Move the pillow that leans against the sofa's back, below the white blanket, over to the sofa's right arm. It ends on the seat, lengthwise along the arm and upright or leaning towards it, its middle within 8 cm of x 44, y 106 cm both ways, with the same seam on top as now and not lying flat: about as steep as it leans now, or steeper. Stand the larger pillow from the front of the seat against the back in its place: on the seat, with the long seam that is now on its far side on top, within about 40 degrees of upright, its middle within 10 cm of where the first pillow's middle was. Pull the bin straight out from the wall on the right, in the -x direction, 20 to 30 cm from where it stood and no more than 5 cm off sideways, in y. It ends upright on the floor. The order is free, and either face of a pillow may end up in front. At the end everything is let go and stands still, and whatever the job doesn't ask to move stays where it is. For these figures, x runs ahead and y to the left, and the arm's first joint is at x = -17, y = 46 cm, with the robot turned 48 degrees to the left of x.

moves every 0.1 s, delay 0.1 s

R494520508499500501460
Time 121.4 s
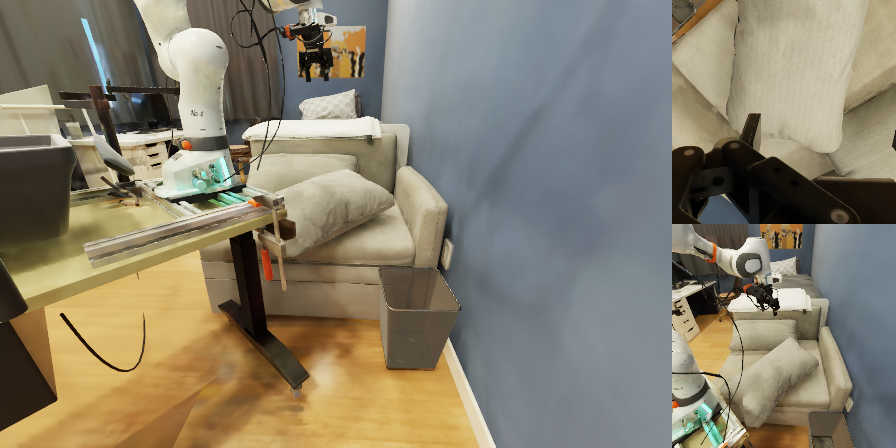C523 R482480540507599513423497563090e399390445

R487540516498501501460
R482557524498502501460
R479566529497502501469
R479568531497502502479
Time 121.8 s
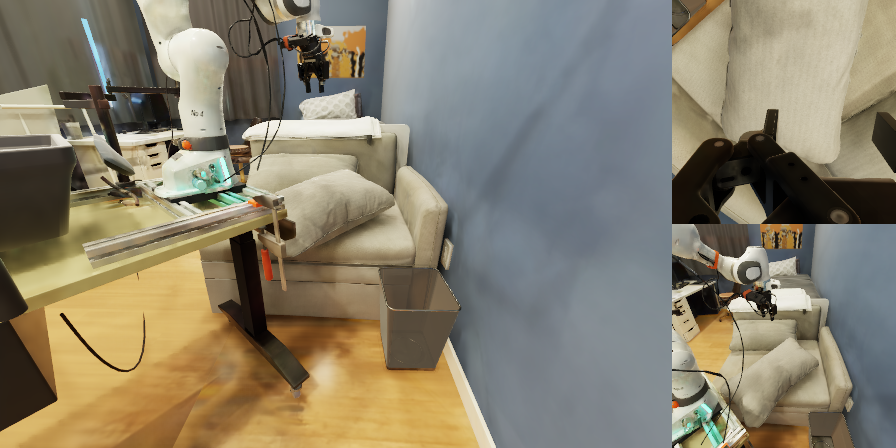C523 R478490543506599511423498563063e402389448

R480567531498503502489
R482566530498503501500
R482566530498503501500
R482566530497502501500
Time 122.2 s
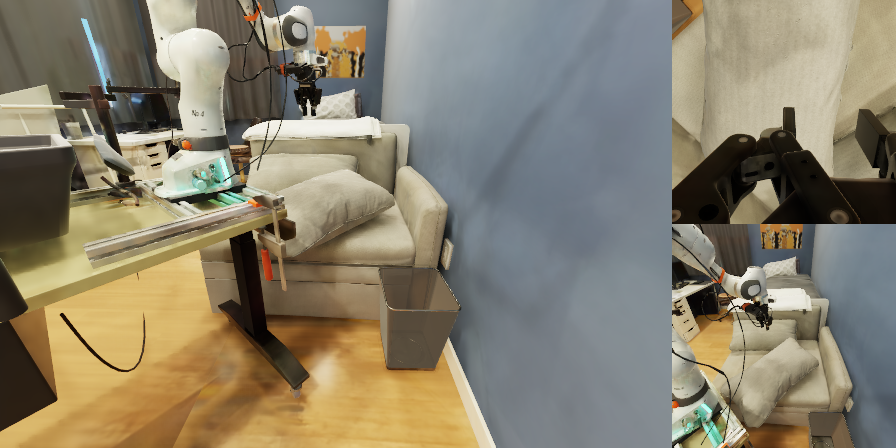C523 R471510551503600508424497565047e410390460

R483566530497502501500
R483566531497502501500
R484566534497502501500
R485566536497502501500
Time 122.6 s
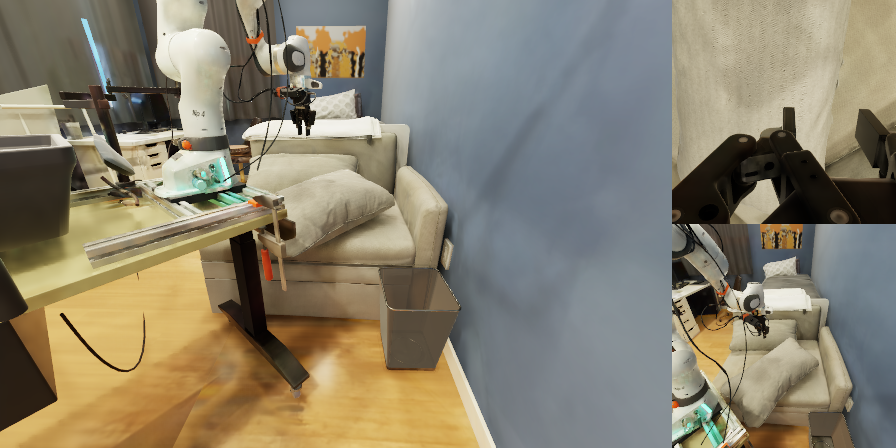C523 R464530558501600504425498566047e419393473

R485566537497503501500
R485567537498503501500
R485568537498503501500
R493549529
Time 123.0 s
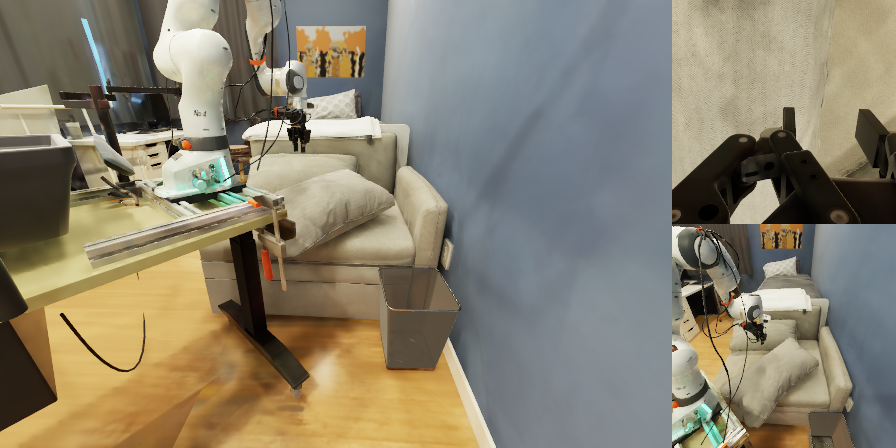C523 R457549566499600501426499568047e427401488

R501530521
R507512514
R510501510
R509497507
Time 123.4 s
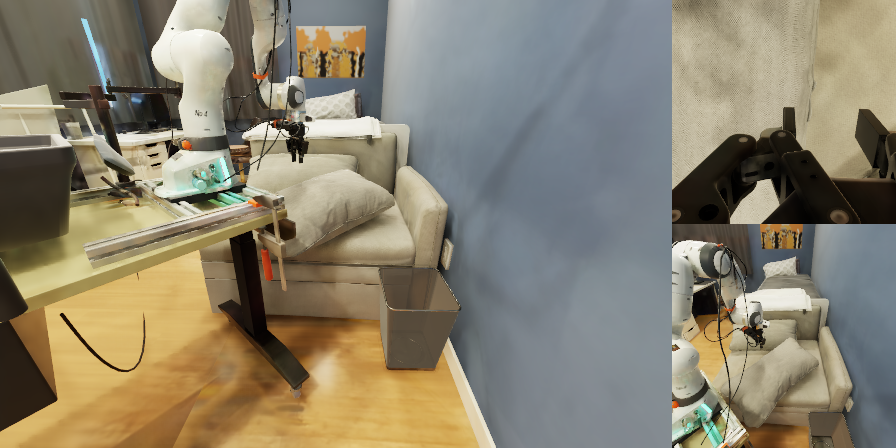C523 R454560570497600500427498568047e432408497

R505498504
hold
hold
R499502499
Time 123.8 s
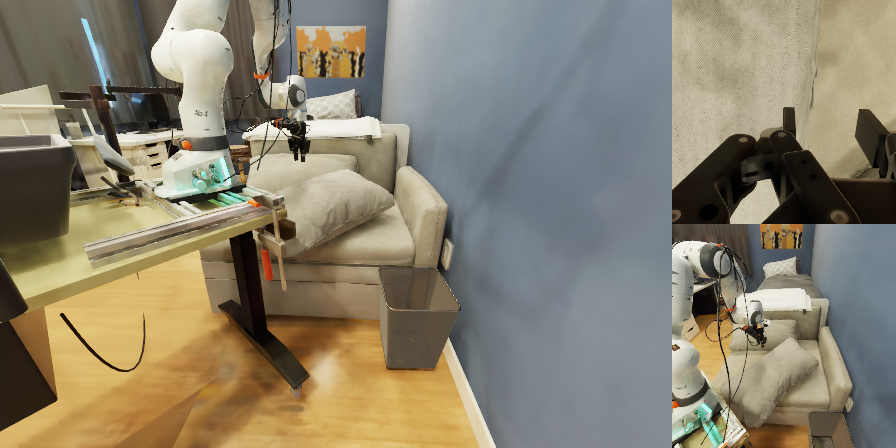C523 R456559572499600500427499569047e431408498

hold
hold
hold
hold
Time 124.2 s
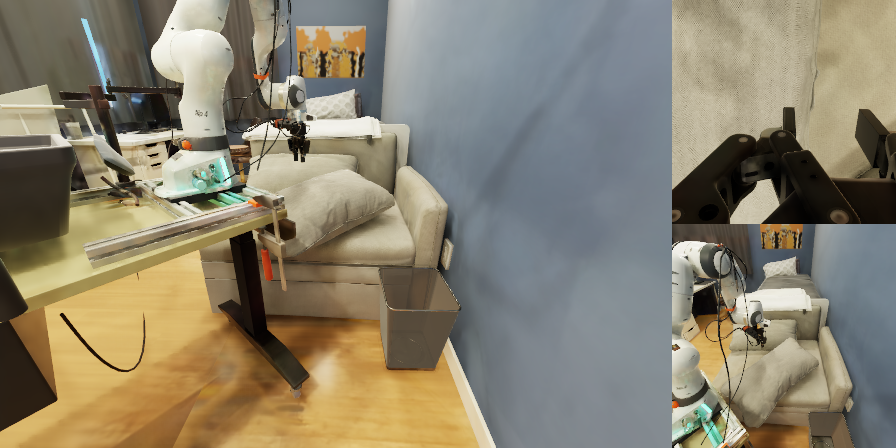C523 R456559572499600500427500569047e431408498

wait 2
R499514500500499500500
R499529499
R499532499
R498540499500499500500
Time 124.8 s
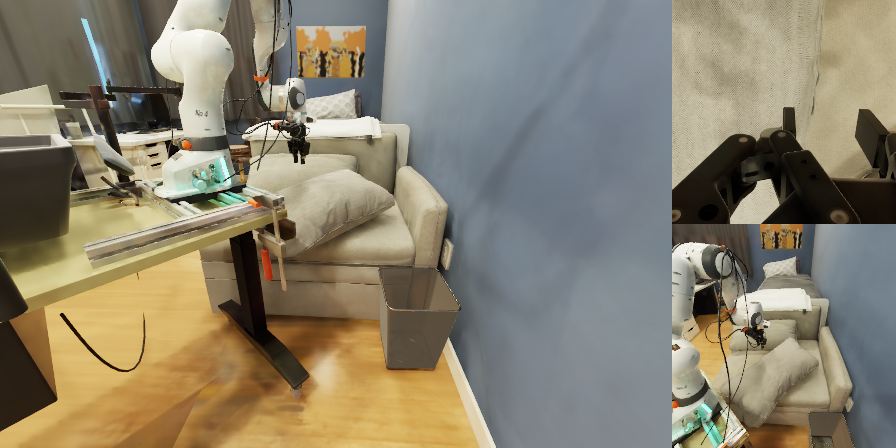C523 R456563571500600500427500568047e432410500

R498544501
R499537503
R500537503
R501535504500499500500
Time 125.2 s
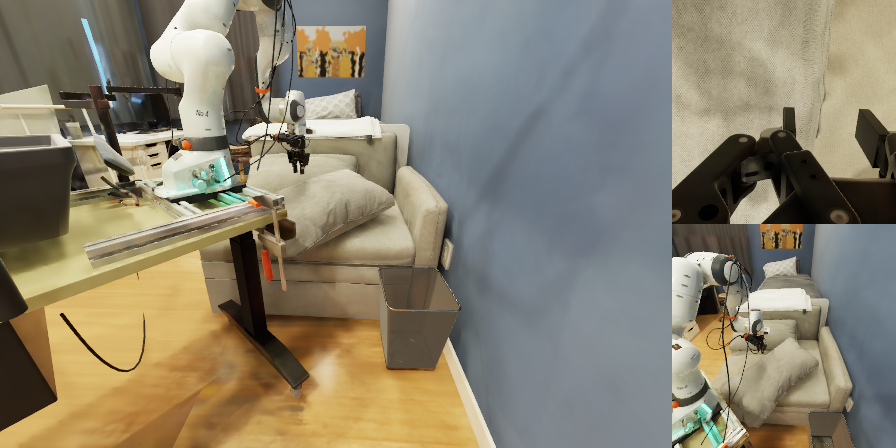C523 R455574570499600499426500567047e435417506

R501526504
R501523504
R502521505
R502515504
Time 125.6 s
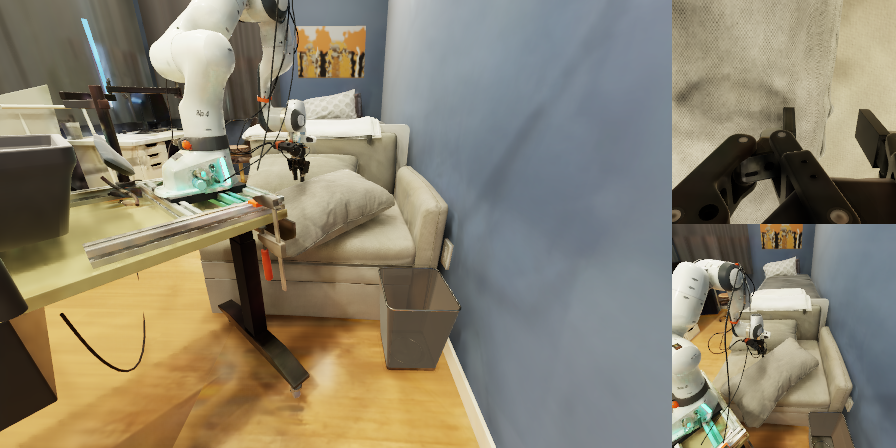C523 R455583570499600499426500567047e436423510

R502515504
R501515504
R501514504
R501511504
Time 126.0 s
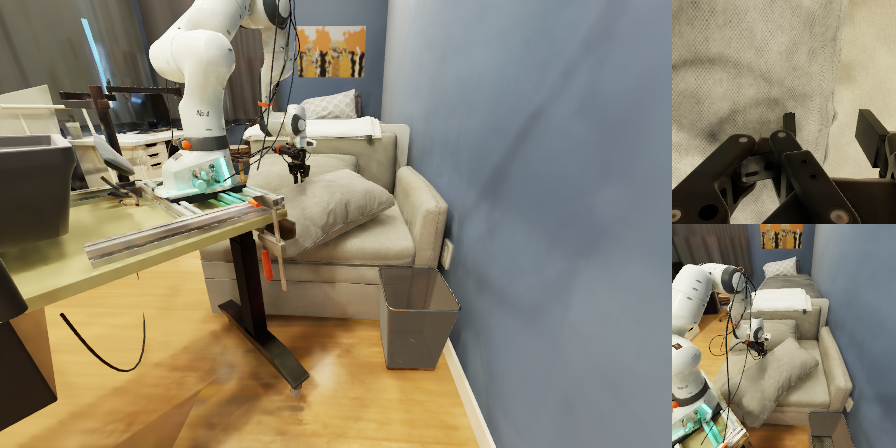C523 R455587570499600499426500567047e437426512

R501510503
R501509503
R501509503
R501510503
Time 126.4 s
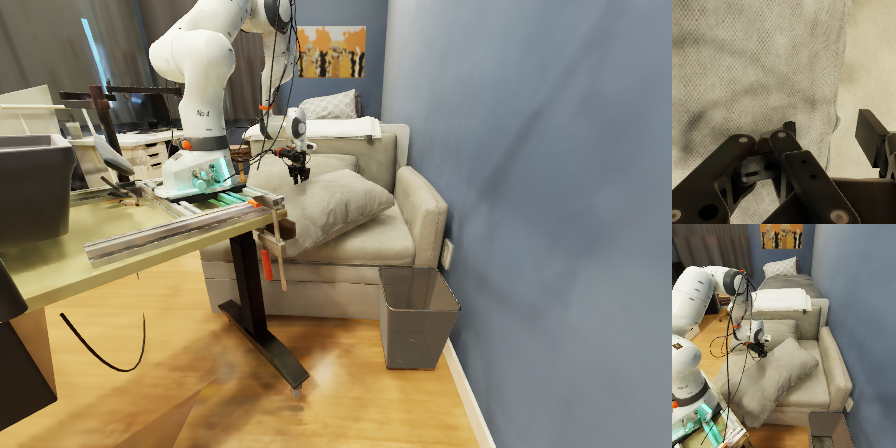C523 R455590570499600499425500567047e438429514

R501510503
R501507503
R501504503
R501502503
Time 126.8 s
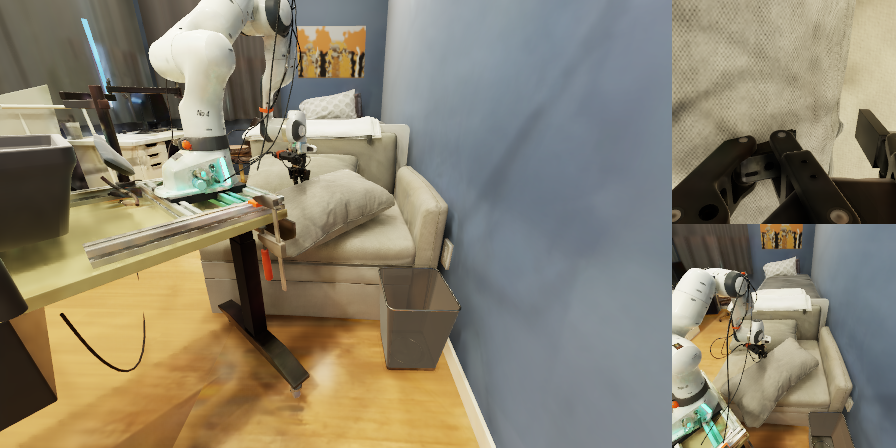C523 R455593570499600499425500567047e438431515

R501500503
R501500502
hold
hold
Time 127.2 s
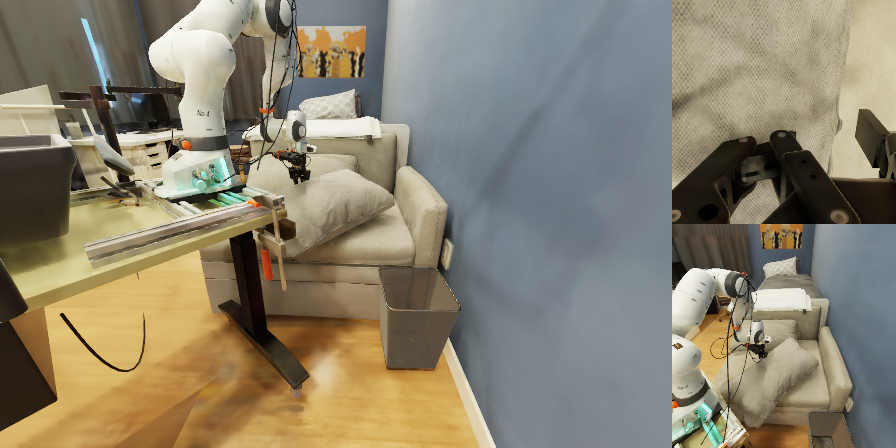C523 R455593571499600499426500567047e438431516

hold
hold
R500500500500500500460
R500500500500500500460
R500500500500500500460
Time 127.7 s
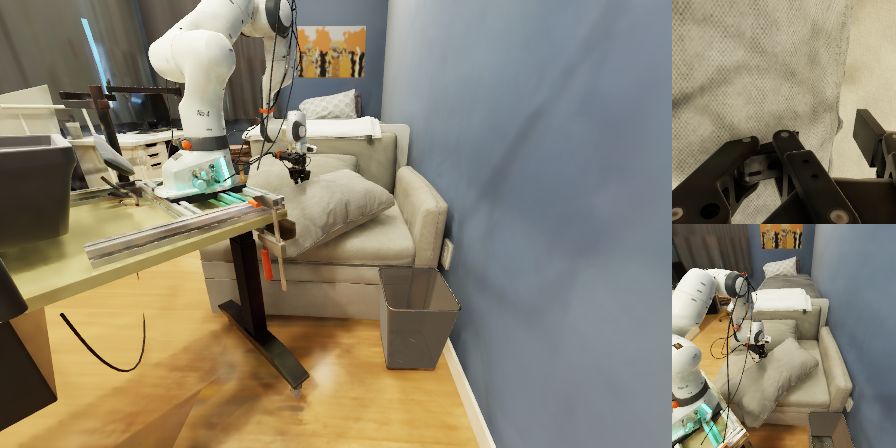C523 R455593571499600499426500567039e438431516

R500500500500500500467
R498500501501500500476
R498499501500500500479
R498499501500500500479
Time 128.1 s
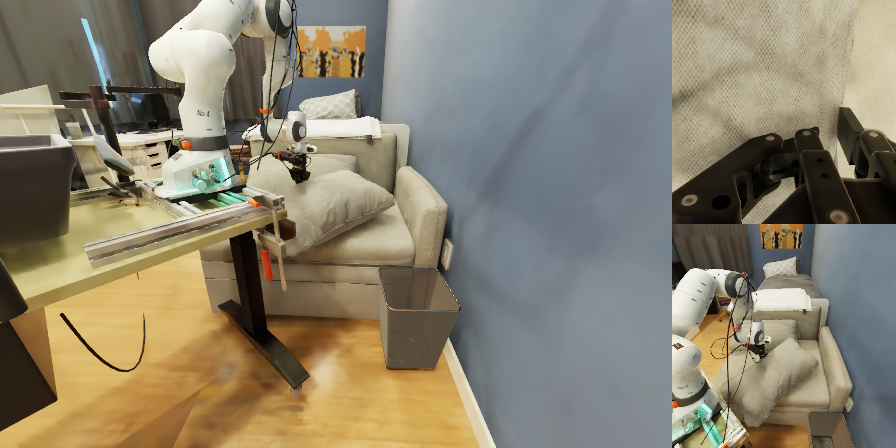C523 R456593571500600499426500567022e438431516

R499499500500500500480
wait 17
R504482496503500502490
R508466492505500505490
R511451489507501507490
R513439485507501508490
R504440484507504507490
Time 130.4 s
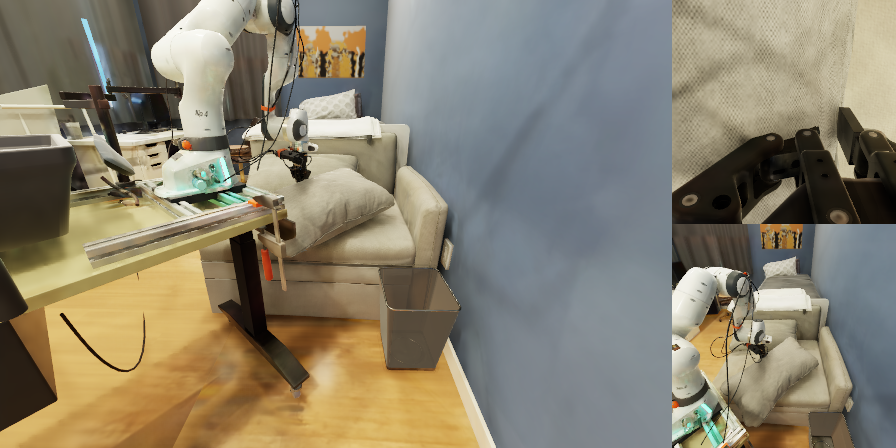C523 R456591570497600503427496568021e441430513

R493445484505508505490
R474457487503513503490
R460468490502517501490
R463475493501515500490
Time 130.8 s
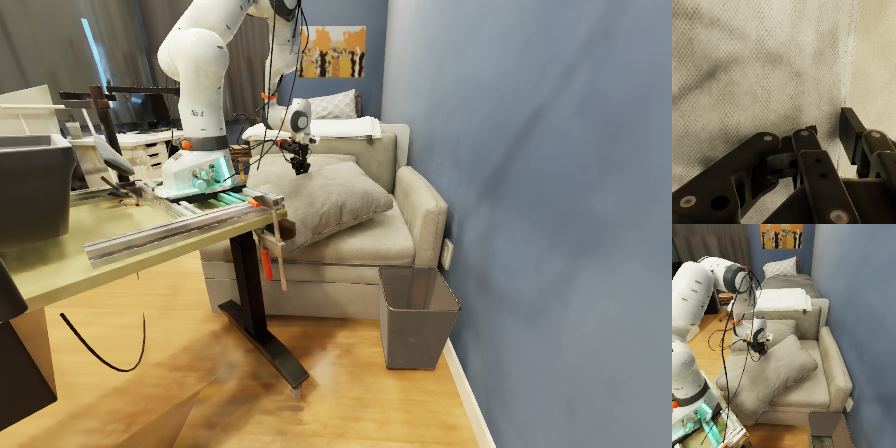C523 R456580568491599509433487573024e446421503

R461479495500518499490
R463482494500520499490
R471484491499519499490
R466486489498522500490
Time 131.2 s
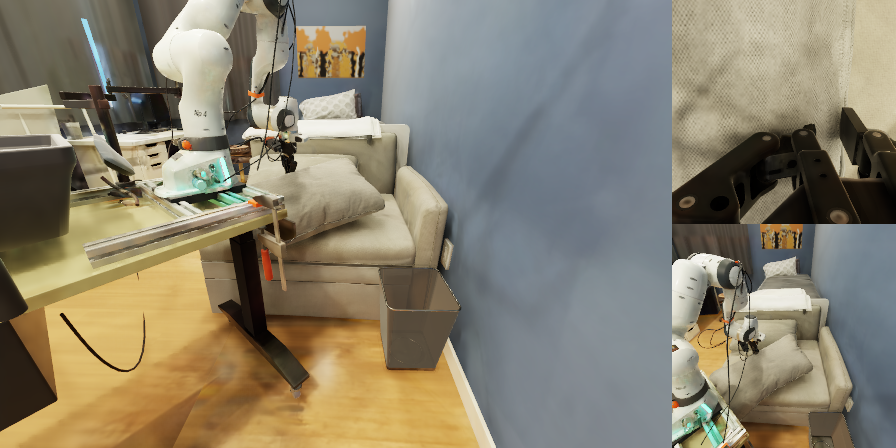C523 R441578569492599513447485583025e436418506

R463486488498524500490
R467487487498521500490
R463487487498522501490
R460488486498524501490
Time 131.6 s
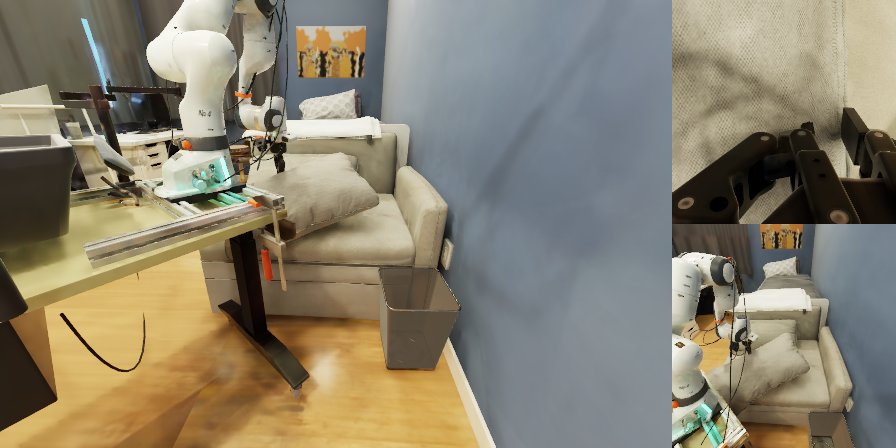C523 R430577569495599515463485592027e426417510

R468487489498521501490
R467489495499521500490
R467490500499521499490
R474500506496517499490
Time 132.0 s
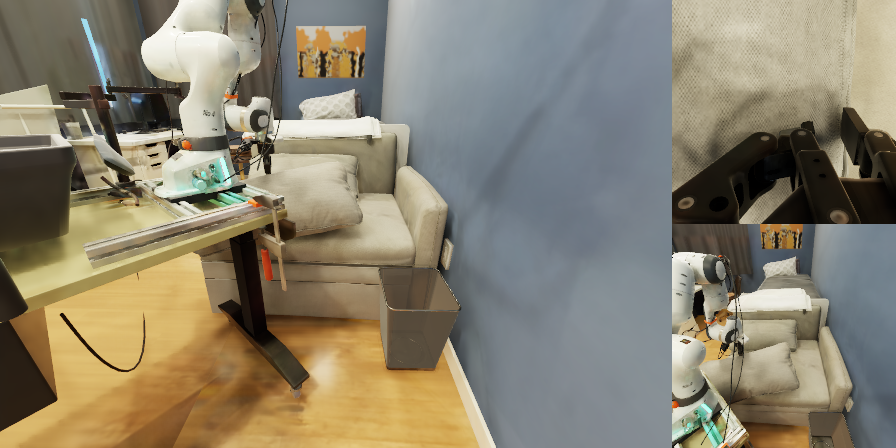C523 R418579566497599512484487598027e416416512

R479510511494514499490
R489509511494509500490
R499516515493506500490
R505520515493504501490
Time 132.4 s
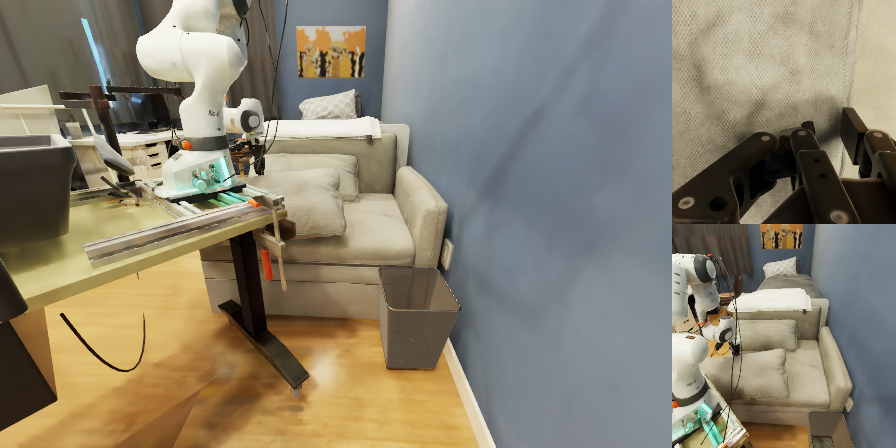C523 R410581567500600509495491600026e404418514

R506523515492503501490
R505524512492503501490
R504522508493502501490
R503521504495502501490
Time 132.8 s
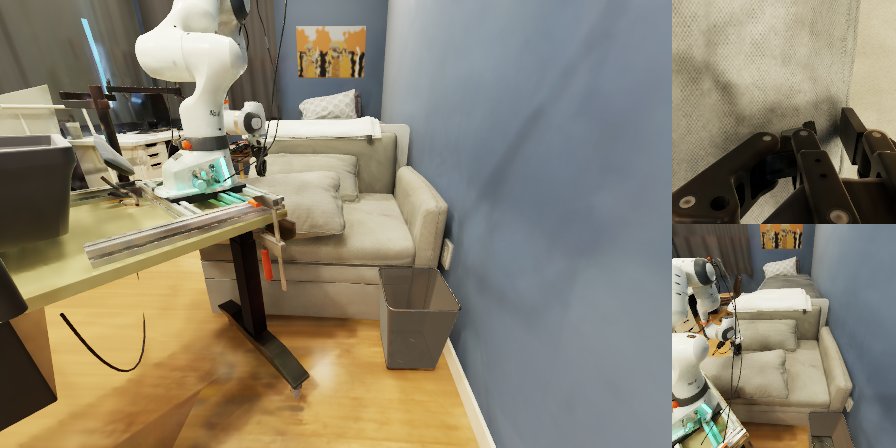C523 R411584571501600504497496600024e402421517

R503520501495501501490
R503520499495501501490
R503520497495501501490
R503521496495501501490
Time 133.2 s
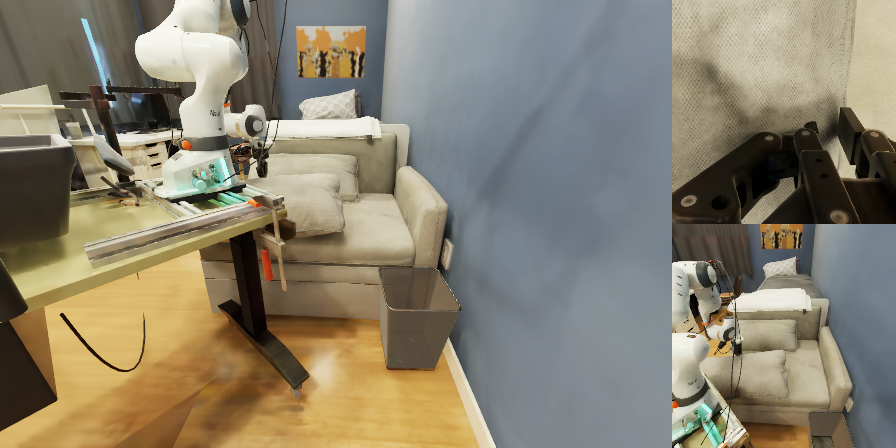C523 R411587574501600504497496600022e402424519

R502520494495501501490
R502518492495501501490
R502516490495501501490
R502514488495501501490
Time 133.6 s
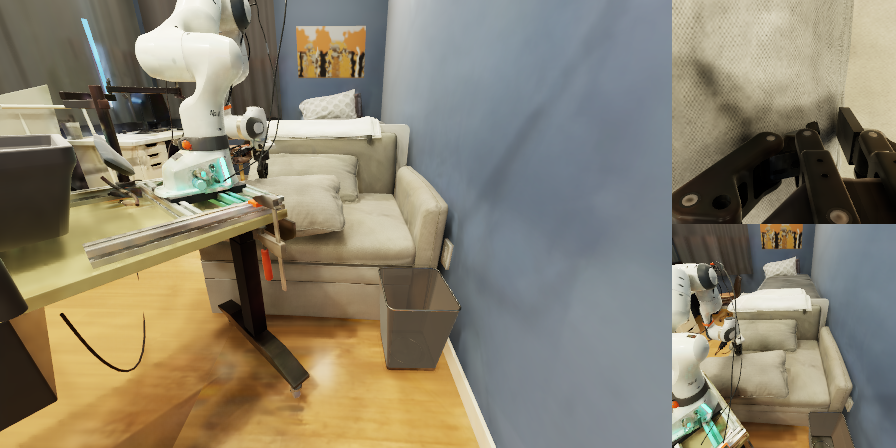C523 R411589576501600504497496600021e401426520

R502514487495501501490
R502513487495501501490
R502513487495501501490
R502513487495501501490
R502511487495501501490
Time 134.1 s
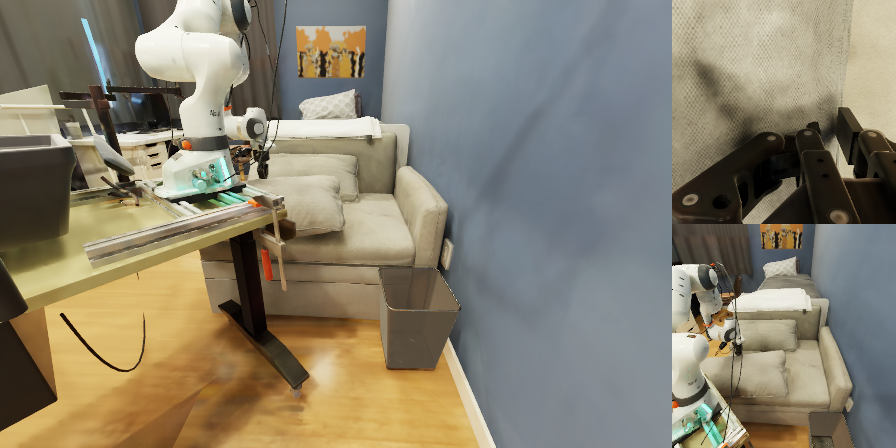C523 R411590576501600504497496600020e401427521

R502508488496501501490
R501504491497501501490
R501504491
R500504491
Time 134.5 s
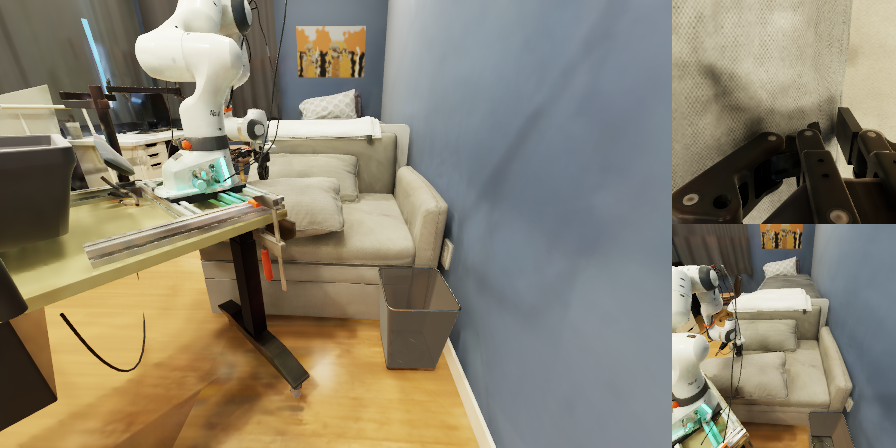C523 R411591575501600502498498600020e401428521

R500504491
R500504491
R500504491
R500504491
R500504491
R500504491
R500504491
R500504491498500501521
R500504491498500501521
R500504491498500501521
R501502494499500501512
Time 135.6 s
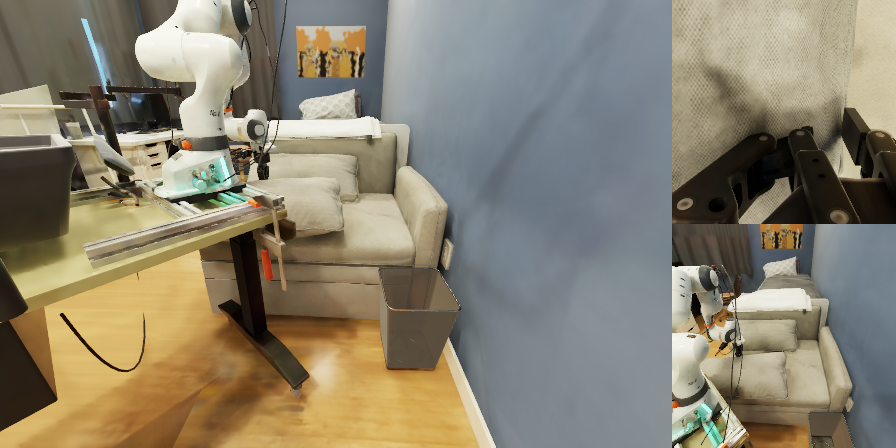C523 R411592574501600500498500600033e401429521

R501500498
R501497501
R501497502
R501497502
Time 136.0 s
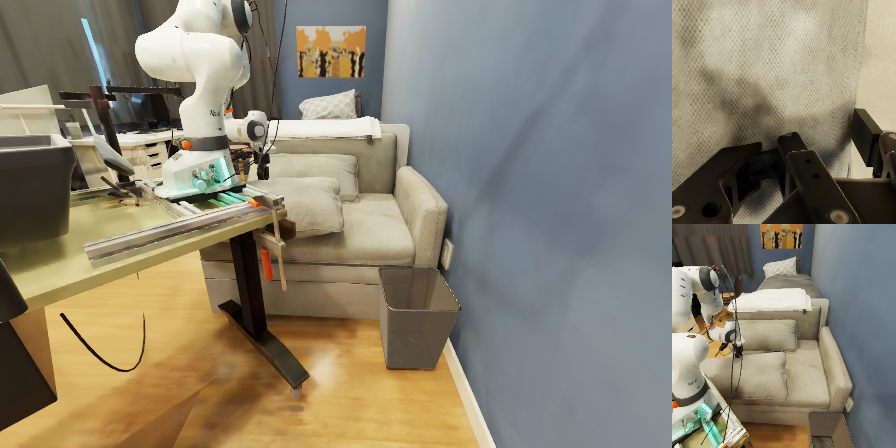C523 R411593573500600499499501600041e402429522

R501497502
R501497502
R501497502
R501497501
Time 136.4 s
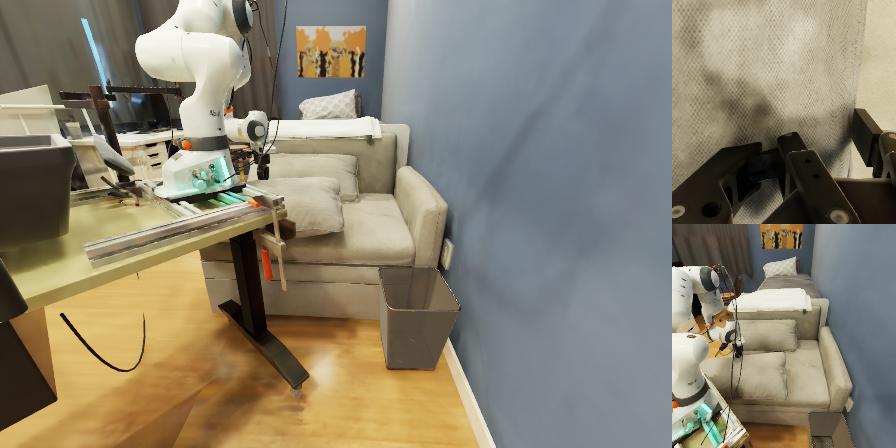C523 R411593573500600499499501600041e402429522

R501497501
R501497501
R501497501
R501497501
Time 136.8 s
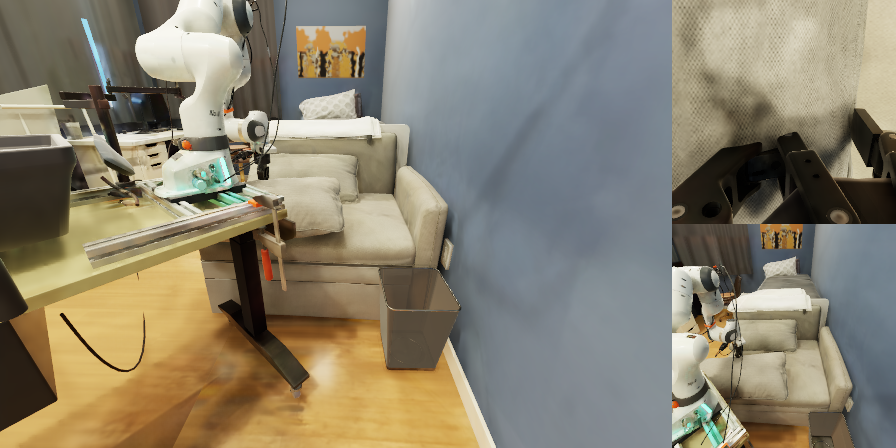C523 R411593573499600499499501600041e402429522

R500497501
R500497501
R499498502
R499499502
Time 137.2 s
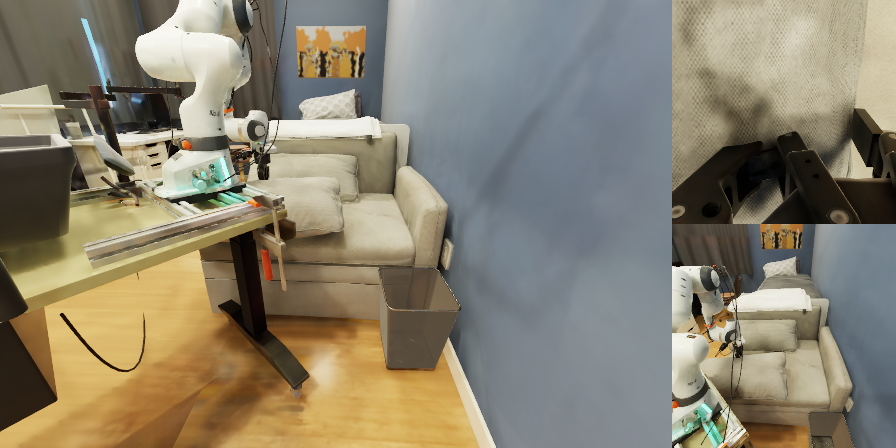C523 R412592573500600500499500600041e403429521

R499499502
R499500502
R499500502
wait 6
R499484501
R499467501
R498453501
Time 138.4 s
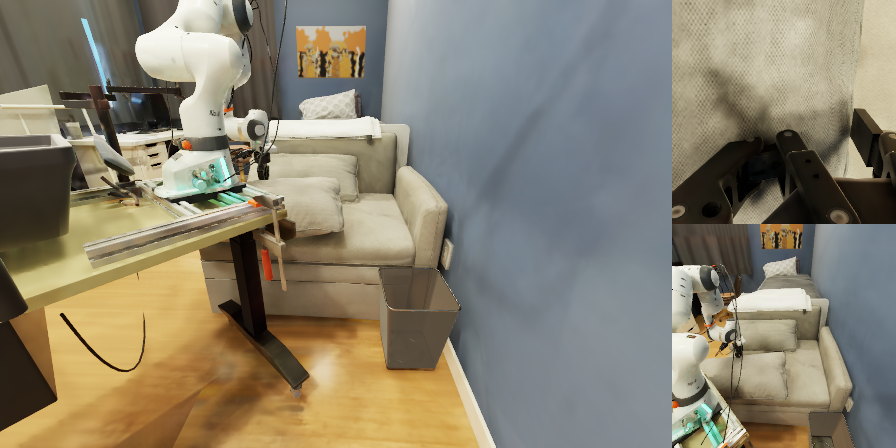C523 R412591574500600501498499600041e402427520

R498444498
R489453508501499500526
R481466517503498500526
R470486531505497500523
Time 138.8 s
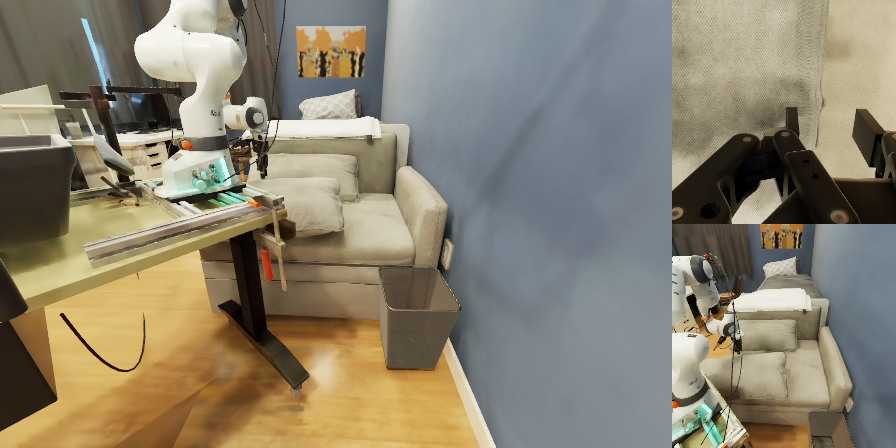C523 R410578578499600504496496600048e400419515

R464502541506497500514
R460511552508497500505
R459518561510497501500
R459523566511497500500
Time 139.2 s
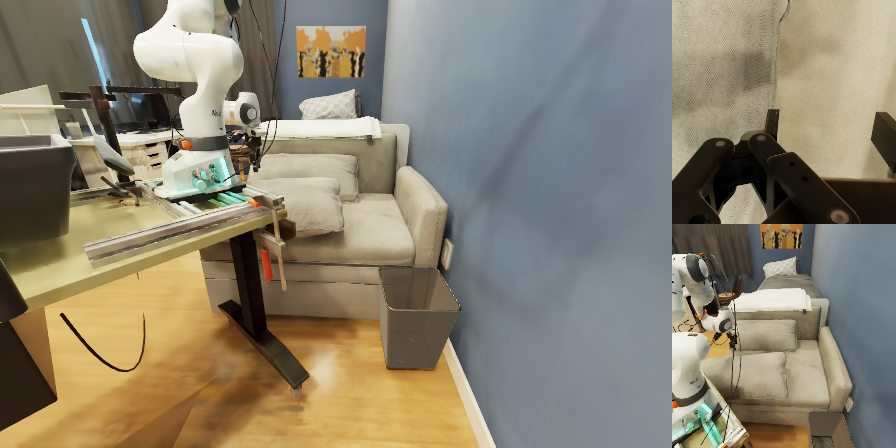C523 R398573588498599511491489599067e396419514

R460526568512497500500
R460527569512497500500
R458527570512496501500
R458527570512496501500
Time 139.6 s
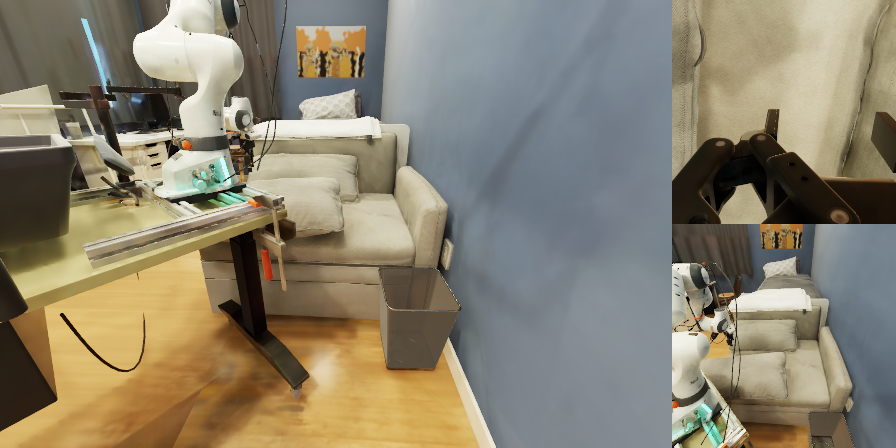C523 R387576603496598521486479597067e392426519

R458527571512496501500
R471523554509498500500
R484520536506500500500
R495516521503501500500
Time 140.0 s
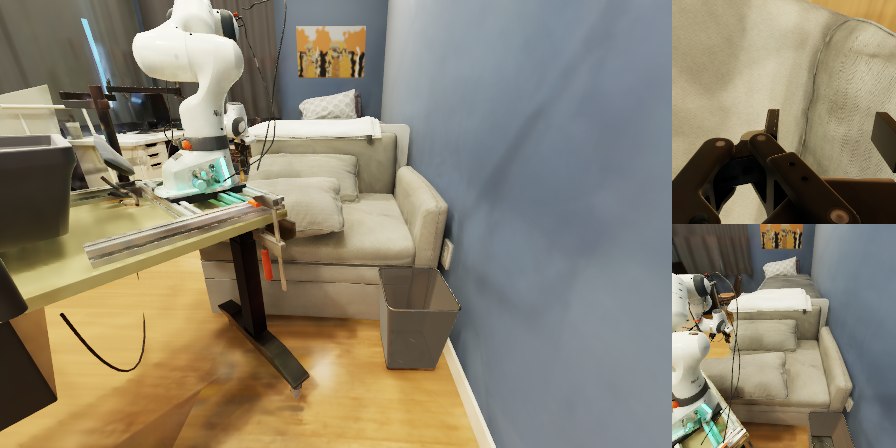C523 R374580620493595531481468593067e388438524

R501512514
R502509511
R502508509
R503508507
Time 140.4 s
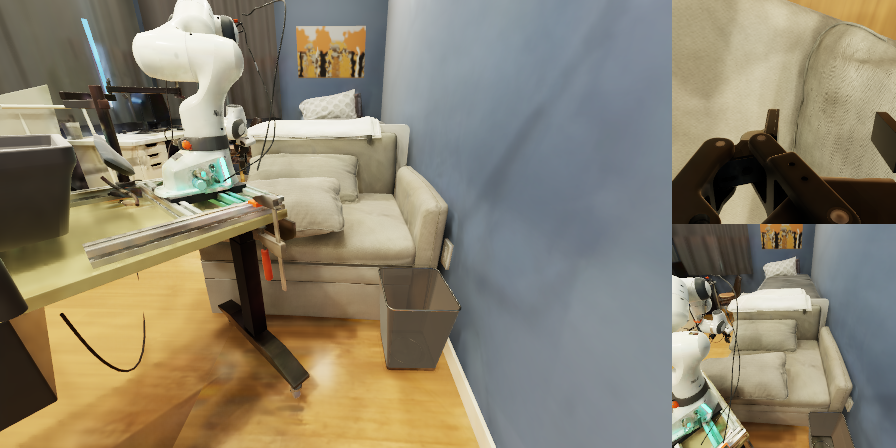C523 R373582623493594533482467592067e387441525

R503507504
R502504503
hold
hold
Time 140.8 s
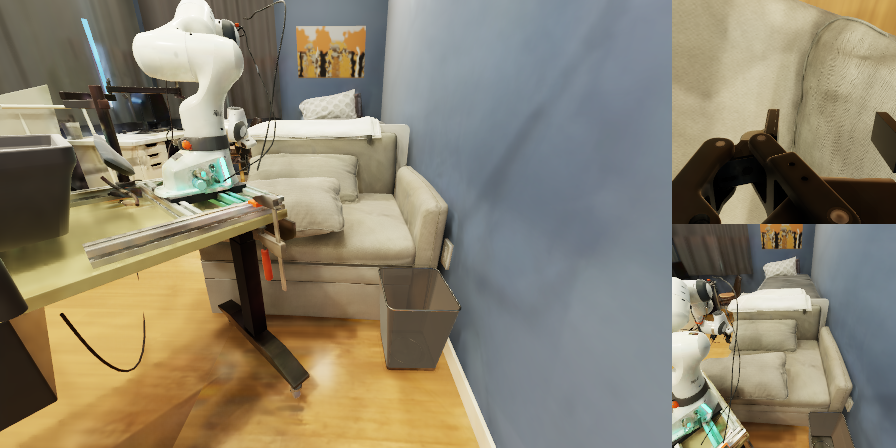C523 R374584625493594533483466593067e387444526

R499498499
R499498498
R499499498
R499499498
R499499498
R499499498
R499499498
R499499498
R490507507502499500500
R482515516505498501500
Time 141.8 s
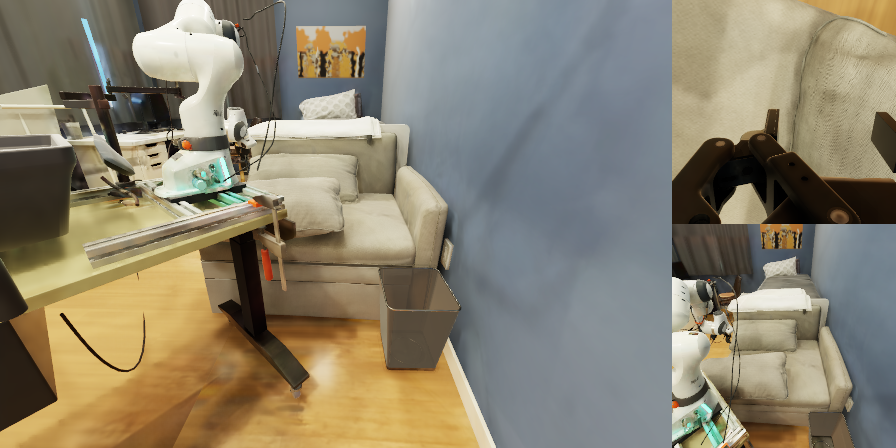C523 R374584625493594533483466592067e387444526

R474523524507497501500
R470531530508497502500
R469535534508497502500
R470536537508497502500
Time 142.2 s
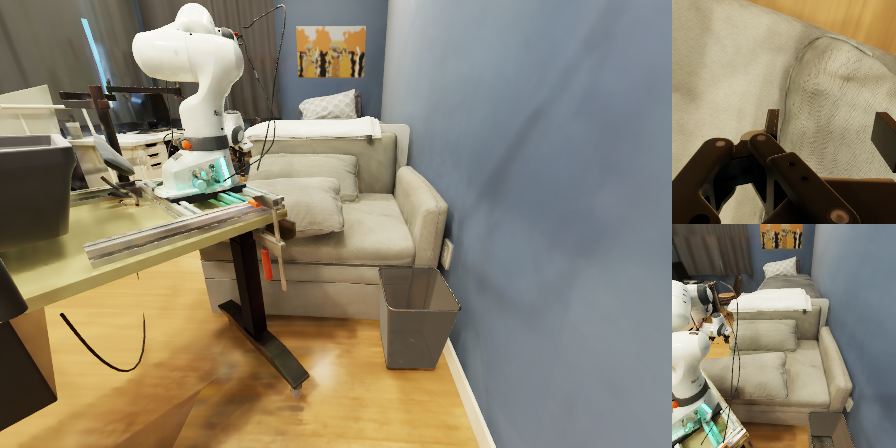C523 R367588629492592538480461590067e385451528

R470535539509497502500
R469535540509497503500
R470534539509497503500
R475534538508498502500
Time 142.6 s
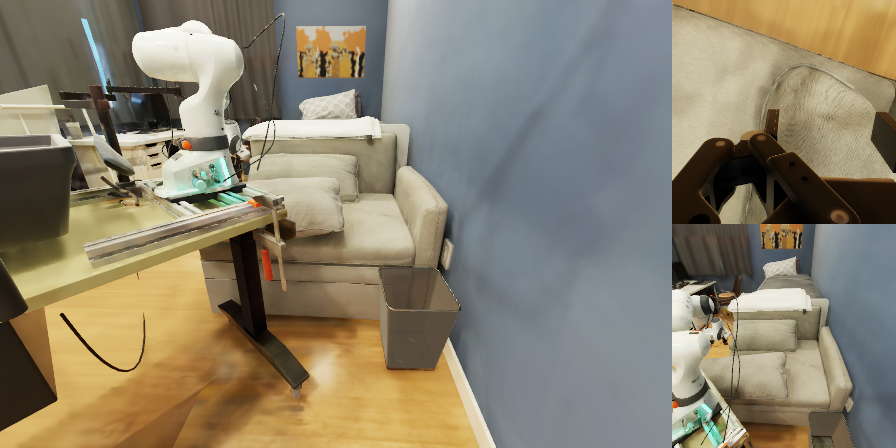C523 R358596637489589543477455586067e382465529

R480535538506499502500
R488534535503500501500
R494534531
R500528527500500500500
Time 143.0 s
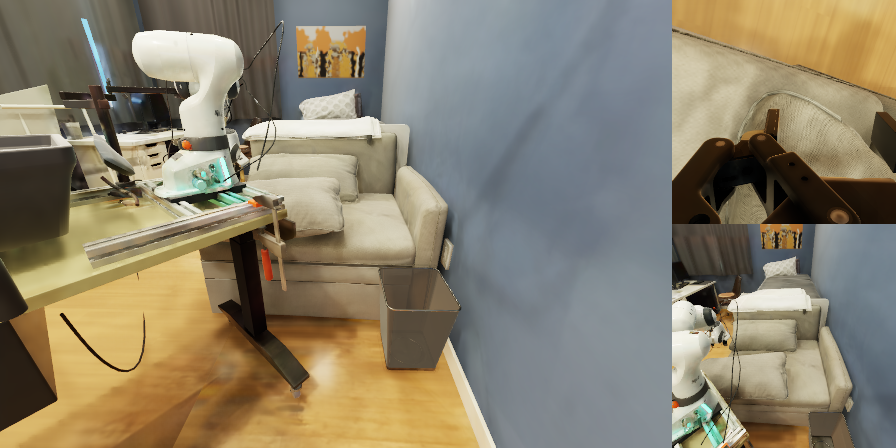C523 R353604644487587547477451584067e381480528

R503523523500501500500
R508516517
R512510513500502500500
R517506508
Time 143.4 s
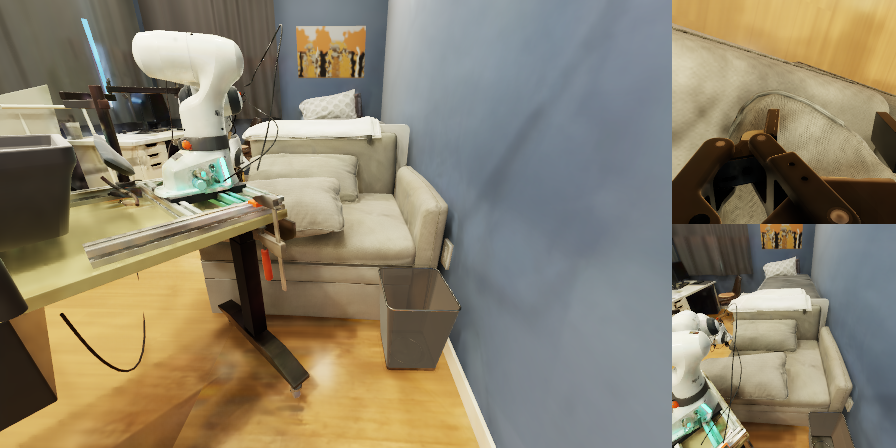C523 R354610650488587547478451584067e383495526

R522504505499503500500
R527502500498503500500
R530501497498504500500
R532500494498504500500
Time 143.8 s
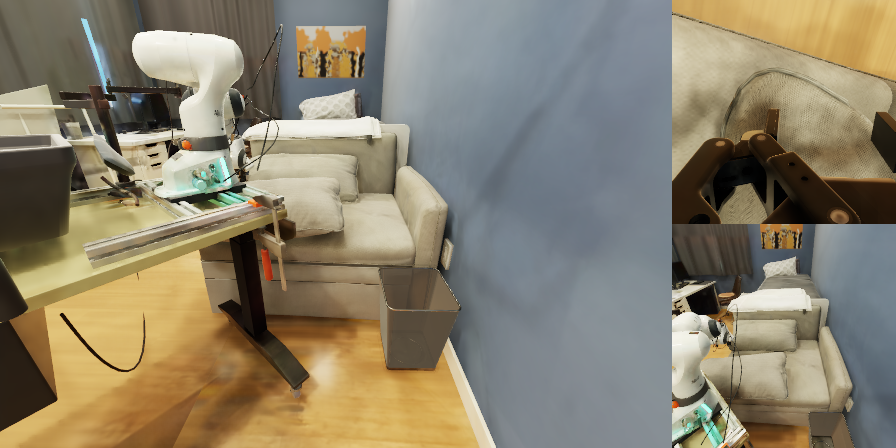C523 R360611652490587548480451585067e385497526

R534499491498504500500
R538498490497505500500
R541498490497504500500
R540498490496504500500
